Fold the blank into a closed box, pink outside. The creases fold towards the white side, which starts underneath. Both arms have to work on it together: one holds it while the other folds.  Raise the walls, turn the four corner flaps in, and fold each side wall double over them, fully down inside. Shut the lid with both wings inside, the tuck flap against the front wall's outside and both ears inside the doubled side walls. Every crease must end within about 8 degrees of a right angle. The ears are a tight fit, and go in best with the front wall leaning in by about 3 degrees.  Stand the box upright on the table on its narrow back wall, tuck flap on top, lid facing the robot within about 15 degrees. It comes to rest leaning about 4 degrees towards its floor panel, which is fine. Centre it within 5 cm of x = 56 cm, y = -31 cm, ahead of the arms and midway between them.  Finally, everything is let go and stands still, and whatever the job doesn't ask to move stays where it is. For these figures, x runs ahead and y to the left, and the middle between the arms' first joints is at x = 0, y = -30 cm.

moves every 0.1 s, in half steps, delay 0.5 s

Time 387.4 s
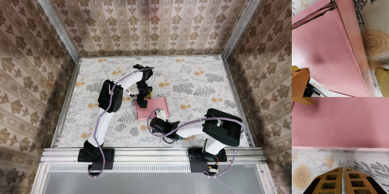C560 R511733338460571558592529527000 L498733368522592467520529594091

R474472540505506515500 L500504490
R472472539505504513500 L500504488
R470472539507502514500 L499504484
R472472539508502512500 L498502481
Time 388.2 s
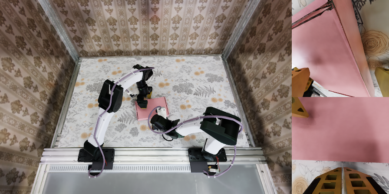C560 R511733343461570560592532523000 L498733367522592467520529594091

R474472527508502512500 L500488488
R474472527508502512500 L500488488
R474474525508502512500 L498488487
R477474522508502512500 L499490485
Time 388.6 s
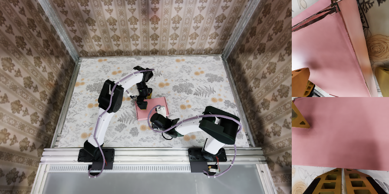C560 R511733344461570560592532523000 L498735366521592467520529593091

R480474520508502512500 L499494484494498499500
R480474520508502512500 L501498484494498501500
R480474520508502512500 L501500486492500500500
R480474520508502512500 L501500486492500500500
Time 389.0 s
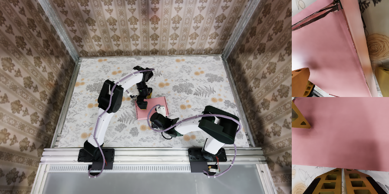C560 R511733345461570560592532523000 L498734367521593469520527594091

R480474520508502512500 L501500486494500501500
R480474520508502512500 L501500486494500501500
R480474518508502512500 L501500486494500499500
R482474519508502512500 L500500488494502499500
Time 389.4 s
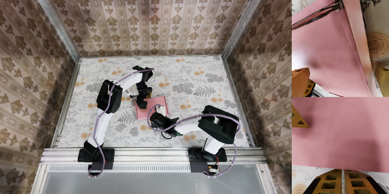C560 R510733345460570559592532523000 L498733367522593470519526595092

R482474519508502512500 L500500488494502499500
R480474518508502512500 L500498488494502499500
R480474518508502512500 L500498488494502499500
R480474518508502512500 L500498488
R482474519508504512500 L500498488
R482474519508502512500 L500498490
R480474518508502512500 L500498490
R480474518508502512500 L500500490
R480474518508504512500 L500500490
R480474520508504512500 L500500490
R482474519508504512500 L500500492
R480474518508504512500 L500500492
R480474518508502512500 L500500492
R482474521508504512500 L500500492
R480474518508504512500 L498500491
R480474518508504512500 L498500491
R480474520508504512500 L500500492
R482474519508504512500 L498500491
R485476513506500509500 L498500498
R490478508505498505500 L500500502
R495480503505496503500 L500500508498500500500
R500482498504496501500 L502502513
R502480492 L498508518
R503478484 L495512524
R504476480 L492520531
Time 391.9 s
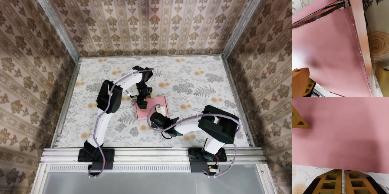C560 R510733345460570559592532524000 L498733367522593469519527594092

R502474478 L490528541503500505500
R503474486505502505500 L489532545507498506500
R501474494507504507500 L488532549513498505500
R509456496502502511500 L481512553524502501500
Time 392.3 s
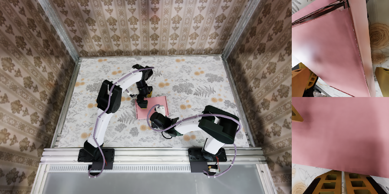C560 R510733344460571558592531525000 L499729366524591467521528594092

R515438495499502514500 L474494556531506496500
R518420493497498516500 L466478556536510493500
R517414497494498519500 L466458565545512489500
R531428520487494522500 L465460570554516484460
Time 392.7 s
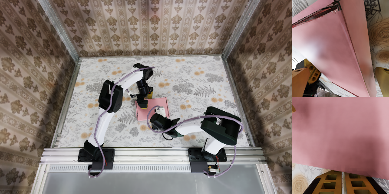C560 R511733342461572557592529527000 L500729364523589461522535591092

R543444537481488525500 L463474574559518481460
R534452546485488525500 L467494571554516484460
R525446548485480532500 L477506573557520483460
R519448537481470533500 L484508589563520480460
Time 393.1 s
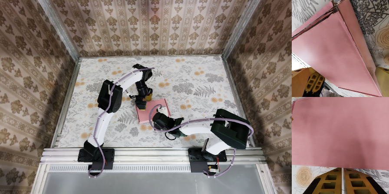C560 R515727340459574553591532526000 L497727361523588459528535590092

R510446531485470532500 L484504597565516481476
R511442537485470534500 L485496605570516477494
R514450533481466533500 L480494608572516476500
R514458529482468529500 L480496608570512477500
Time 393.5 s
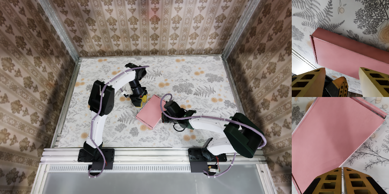C560 R527726347456579543590540518000 L491722358526589462538526589025

R509466538482468529500 L478494608572514476500
R496476540480466531500 L476492609575516474500
R493484554477466532500 L470490608579520473500
R500484561477470532500 L469486610581522472500
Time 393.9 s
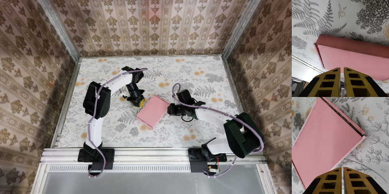C560 R534723355444578530583554516000 L489723356530590468550514585000

R501482557475470534500 L469486610583522472500
R501480555475472534500 L469484610583524472500
R491488525480478527500 L474490609583524472500
R479496494488484520500 L476496609585524472500
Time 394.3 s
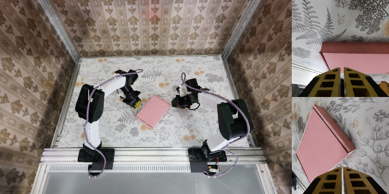C560 R539724365434574513575564513000 L484723356538589474559498581000

R469502473493490515500 L478500606585522474500
R469506481498494512500 L478500606585522474500
R471506484500494510500 L478498608587522475500
R473502491500494510500 L478496608587522475500
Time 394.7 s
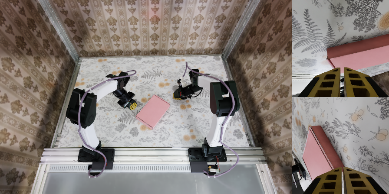C560 R542728379426567498566574512000 L480722355549586482567477571000

R475492495504496511500 L477496605586520477500
R478488498504496511500 L475494603586520477500
R478486500504496509500 L473494601588520477500
R478486498504496509500 L472494598588522477500
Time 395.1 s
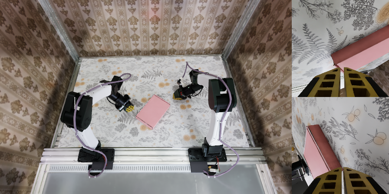C560 R541731376425565493565576510000 L478725354560579488570455555000

R480488498504496509500 L480498600578514485500
R486490499503498507500 L488502602569506494500
R494492499 L492510600559500500500
R498494500 L489512596550494504500
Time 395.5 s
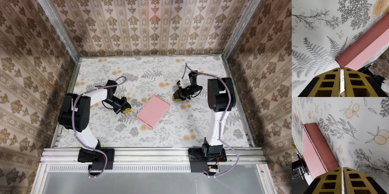C560 R540731376424565493564576510000 L476727354570571491568439541000

R500496500 L487518593546492505500
R502496500 L488522591544490507500
R502496502 L488526589542490506500
R502496502 L490526588540490506500
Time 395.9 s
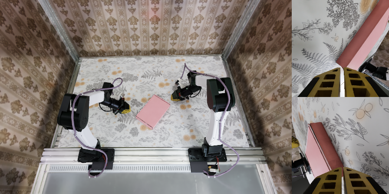C560 R538730376422562492561579512000 L476726355576565496564427525000

R502496502 L490522590540490506500
R502496502 L488516589540490506500
R502496502 L486510587540488506500
R502496502 L484508587540488506500
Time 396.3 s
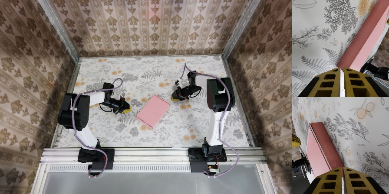C560 R538730376422562492561579512000 L477728356576565497563426524000

R502496502 L485508585540488506500
R500496502 L484506587540488506500
R500496502 L488506581537490508500
L487504575533490507500
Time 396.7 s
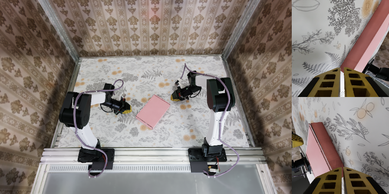C560 R538730376422562492561579512000 L477730356576564497563426523000

R502496502 L490500569531492506500
L494494560530494504500
L500490551526496501500
L503488544523498498500
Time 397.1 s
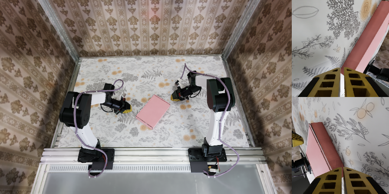C560 R538730376422562492561579512000 L477731358576565499563426521000

L505486536519500498500
L505488527515500497500
L504490519511500498500
L503492513509500498500
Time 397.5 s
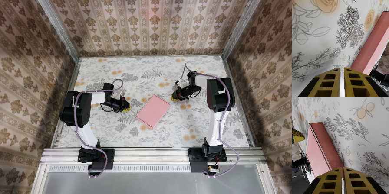C560 R538730376422562492561579512000 L475732362574568505566427519000

L502494509
L501494504
L502496500
hold
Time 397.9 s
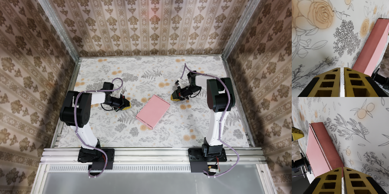C560 R538730376422562492561579512000 L475732366574567510565426515000

hold
hold
hold
hold
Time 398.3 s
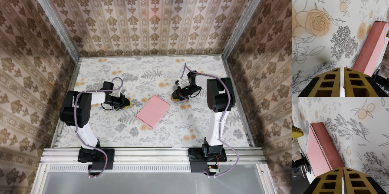C560 R538730376422562492560579512000 L475731367574566511565425513000

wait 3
R483502511500486498500 L500490471498490500500
R465504523498472498500 L499482443498478498500
R450512533497462495500 L496478418500468498500
R445540517487456493500 L497476414500464498500
R453558490478460489500 L502486429502462498500
R459558481476464489500 L504498440500460500500
R461554480477468491500 L504508442498458500500
R462550484479470492500 L501510447498458500500
R476550479479478492500 L496510471500464500500
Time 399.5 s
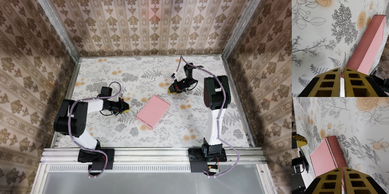C560 R530724386423563486557577529000 L475727355573565519562424521000

R494550470479486492500 L504514489500468502500
R507546465477494491500 L513520498500470502500
R509546473481498492500 L518524493500474502500
R506546479483498494500 L506520501502476500500
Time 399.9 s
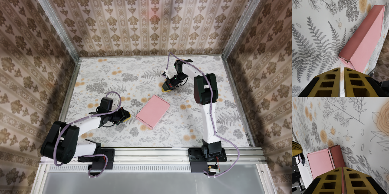C560 R520726390429564472553576539000 L477726342570565531557424531000

R506546483485498495500 L500516508504476501500
R505542485485500495500 L501516506504480503500
R504528489491500496500 L504518501504482503500
R501508496 L502520498502484502500
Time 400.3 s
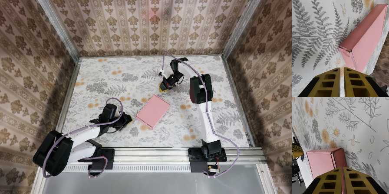C560 R519727388431564467552576539000 L480728339567565535555424536000

L500520500504482503500
L500518500504484503500
L498514502504484503500
L493512505504486503500
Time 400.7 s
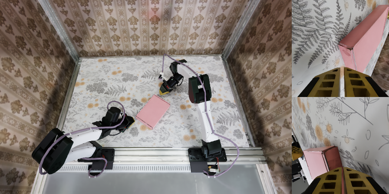C560 R520733386433564462554577534000 L482729339565565539552424540000

L489512506504488503500
L487514505504492503500
L487514503504494503500
L487514502504494503500
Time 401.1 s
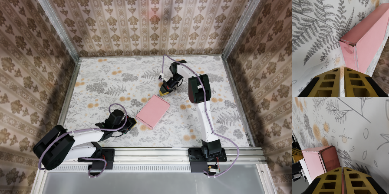C560 R520733386433564462554577534000 L484730338563565541550425542000

L490510500504496503500
L493504503
hold
hold
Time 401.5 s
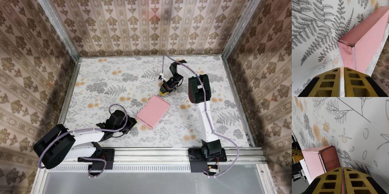C560 R520733386433564462554577534000 L483731338562565543549424543000

hold
hold
hold
R495498493 L507500506
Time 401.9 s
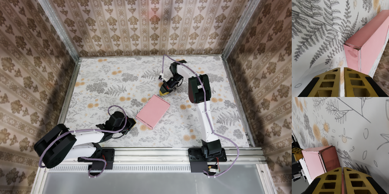C560 R520733386433564462554577534000 L482731338561565545549424543000

R489500485 L514500511
R486500481 L519496518
R482494486 L525484526
R482482500511500504500 L531472529507500495500
R485482503511502504500 L529468528507500493500
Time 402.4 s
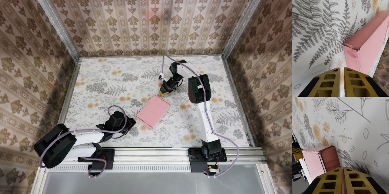C560 R520733386433564462554577534000 L482732338561565545549424543000

R487480505511502504500 L523470525505500495500
R487478505511502504500 L520474524505500495500
R485476505511500504500 L520476522
R485474505511500504500 L518480520
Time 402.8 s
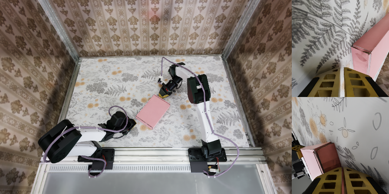C560 R518735381434563459555578530000 L483734339559568544551427545000

R485474505511500504500 L520478522
R489474506511502506500 L518478520
R491474506511502506500 L517476518
R489474506511500506500 L517476518
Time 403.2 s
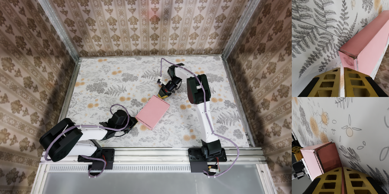C560 R518735380434563459555578530000 L485733341560567544551426544000

R489474506509500506500 L515476517
R489476506509500506500 L515476517
R489476506509500506500 L515476517
R491478504507500506500 L515478515505500495500
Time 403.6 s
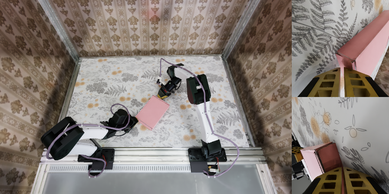C560 R517735380434563460555577531000 L485733341559567544551426544000

R492484500 L514480513505500495500
R493492493 L510484510
R494498489 L508486510
R494500489494500501500 L508486510
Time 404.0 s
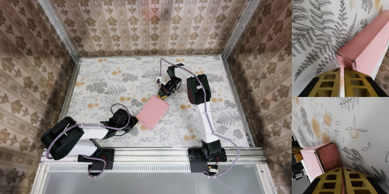C560 R517734381434564462555576534000 L486733342559567544551426544000

R496498491 L508486510
R496496491 L508486510
R496496491 L508486510
R496496491 L509486508
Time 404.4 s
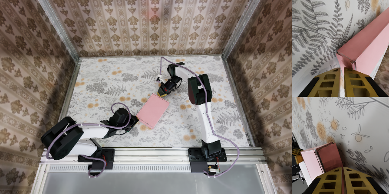C560 R517732382433565464554576536000 L486732342559568544551426544000

R496496491 L509486508
R496496491 L509486508
R496496491 L509486508
R496496491 L509486508
R494496489 L510486510
R492498488 L512486513
R493496486 L511486515
R491496484 L513486515505500495500
R491492484497500505500 L512482523507502497500
R493488484498502508500 L511478529509504498500
R497482487500502510500 L509472537512508500500
R496478491502504513500 L508466540516512501500
R497474495505504515500 L510462543520518502500
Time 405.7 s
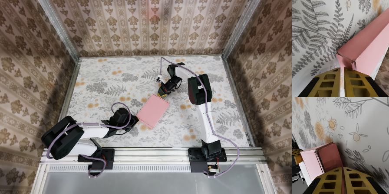C560 R517733382433566464555575536000 L486733342559568543552427545000

R496472497507506518500 L512460541522524502500
R496468499510506520500 L517460538522528502500
R495464503512508523500 L520458535522532502500
R494462507516508524500 L522456533522536502500
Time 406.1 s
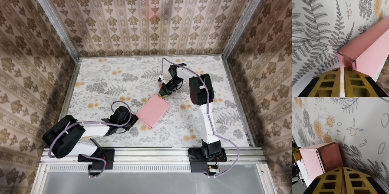C560 R520732381432566468556575536000 L484732347555570545554429545000

R494460511518510524500 L525458528520538500500
R491460513520510524500 L525460526520538500500
R491456514521510525500 L526466522518540500500
R489454516526510524500 L527470516516542499500
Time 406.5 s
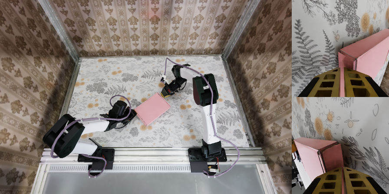C560 R523730380430566472556574537000 L481729354552570549559429539000

R489452516528510522500 L528474514516544499500
R488452518530514522500 L531478508515548499500
R487454524532518523500 L534484503512554500500
R486458528534524523500 L535490499512558500500
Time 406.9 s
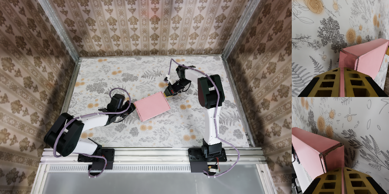C560 R527727379427566480556573538000 L480722363552567553565429526000

R487458534538528522500 L536496493510562502500
R485456542543530521500 L536504483506564501500
R485454552545530519500 L534514474502562502500
R485454562544524515500 L529528459493552503500
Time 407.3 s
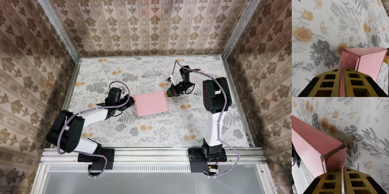C560 R529723375425565492558572538000 L479716374555562556570429509000

R486456567544522513500 L527540448487548502500
R490458569543520509500 L526548442483544503500
R493458564544520507500 L526548442481544502500
R495458566544518505500 L525548440480538500500
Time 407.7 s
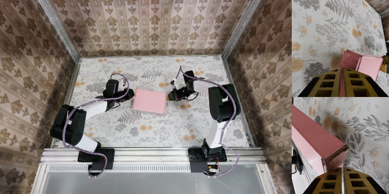C560 R530722371422562504560573533000 L481709382563556554572431488000

R496456569544518503500 L523546439480538500500
R496456569544520503500 L522548441478538500500
R497456567544520503500 L522548443478536500500
R499458567542516502500 L521550437476532499500
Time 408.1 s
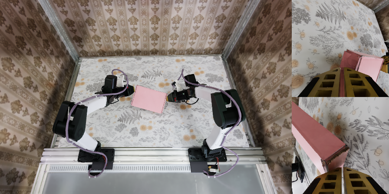C560 R529721370421560513561573531000 L482707385567554551572435475000

R502458572540512502500 L518554430472526498500
R501458574538510502500 L519556428470524498500
R502458572538510502500 L519554428468522498500
R502458570538508502500 L518554430468522498500
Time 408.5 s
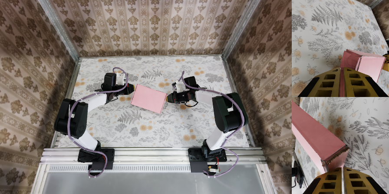C560 R529720369422559520562572530000 L483706387570553548570438465000

R499458567536506503500 L518552432468520496500
R494456558533504507500 L517542438472518496500
R490456551531500508500 L515530448478514496500
R486460540527498509500 L514516460485512495500
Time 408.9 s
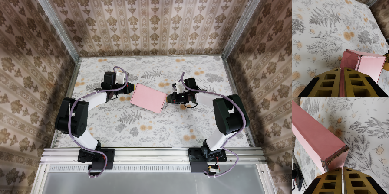C560 R529720370423560523564571530000 L483706387571553547570439463000

R484464529521496508500 L515502477493510493500
R482468519516494509500 L515494489499506494500
R482474511513492509500 L515490497503506495500
R480474508511492508500 L515488499503504495500
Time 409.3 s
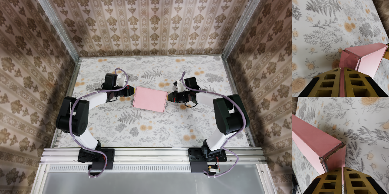C560 R531719374426560530567567531000 L483712381572558538569436467000

R480474508511492508500 L515488499503504495500
R480474508511492508500 L515488499503504495500
R480474508511492508500 L515488499503504495500
R480474508511492508500 L515488499503504495500
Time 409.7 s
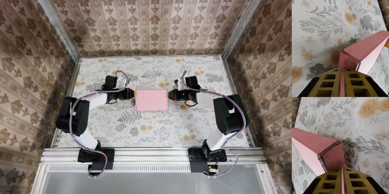C560 R532718377426559534568566533000 L483714379573559534568434469000

R480474508511492508500 L515488499503504495500
R480474508511492508500 L515488499503504495500
R480474508511492508500 L515488499503504495500
R480474508511492508500 L515488499503504495500
R480472516514492509500 L513486507507504493500
R480468527519492508500 L513482517513504495500
R482464539527492509500 L512478529520504494500
R480460547531490508500 L512470541527504495500
R479462553537490508500 L513460558538504493500
R477470554538488506500 L514448572546504493500
R478478559540488506500 L513440586555504493500
R477486563540488504500 L513432597560504494500
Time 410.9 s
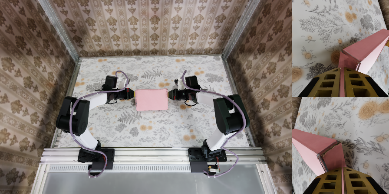C560 R532717379427558536568565535000 L483715378573560533569434469000

R477490563540488502500 L513424607566502495500
R477492561540488502500 L512416613571502494500
R478496559541488500500 L509412614575500495500
R480502557541488500500 L509408616577500493500
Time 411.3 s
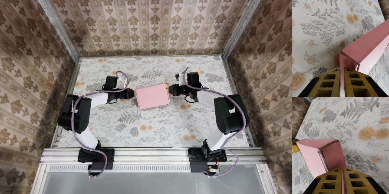C560 R532710388426549546567559545000 L483717382573558536568436464000

R481508555539488498500 L509406614577498493500
R481512553537490497500 L507402616579498494500
R479516551537490497500 L506402613579498494500
R480520549537490497500 L504398613581496494500
